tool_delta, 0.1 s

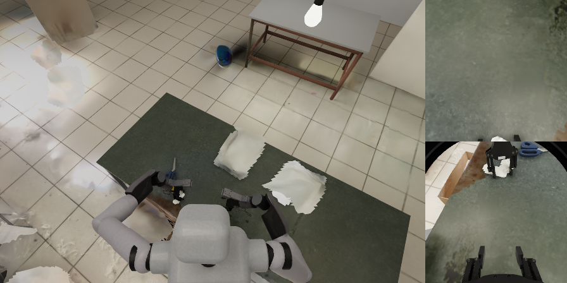R 53 1279 392, -68 71 19, 28 1 96, 48. L -189 1378 474, 43 90 -3, -8 1 -100, 47. Camera 1394, 0 85 53, 100 0 0

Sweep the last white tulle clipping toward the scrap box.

R500500500500500500499 L486500493501500497501
